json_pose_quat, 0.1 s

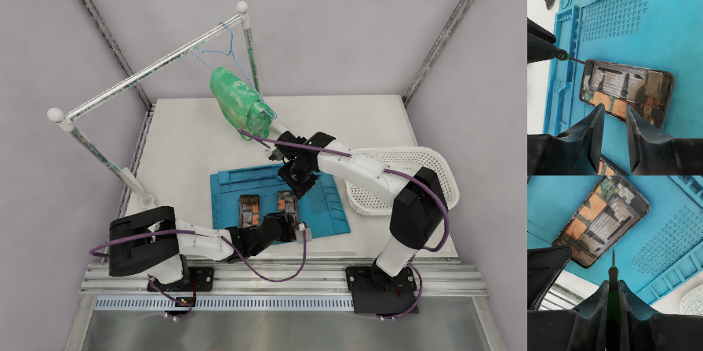R 238 -66 113, 11 15 -98, 67 -74 -4, 11. L 182 -25 57, 59 -67 -45, -75 -24 -62, 23. Camera -111 27 851, 49 2 -87, 0 -100 -2
{"right": {"position": [0.238, -0.066, 0.113], "rotation": [0.051, -0.929, -0.358, -0.081], "gripper": 0.011}, "left": {"position": [0.182, -0.025, 0.057], "rotation": [0.023, 0.587, -0.617, 0.523], "gripper": 0.023}}

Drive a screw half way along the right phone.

{"right": {"position": [0.234, -0.061, 0.090], "rotation": [0.055, -0.912, -0.399, -0.075], "gripper": 0.000}, "left": {"position": [0.182, -0.026, 0.057], "rotation": [0.026, 0.588, -0.614, 0.525], "gripper": 0.024}}
